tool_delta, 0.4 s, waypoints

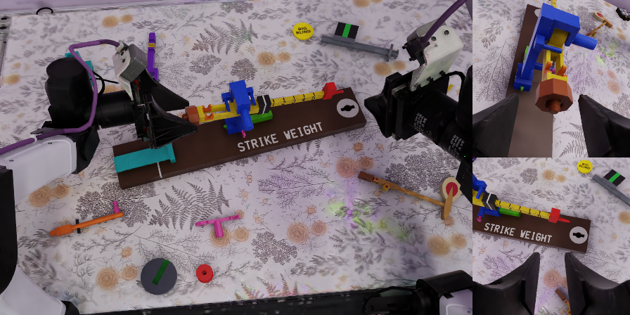R 214 569 365, -43 39 81, 88 0 47, 28. L -96 667 396, 96 11 26, 29 -33 -90, 62. Camera 813, -1 91 42, 100 1 0

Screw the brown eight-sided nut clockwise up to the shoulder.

R500500500500500500501 L501503499500499451501
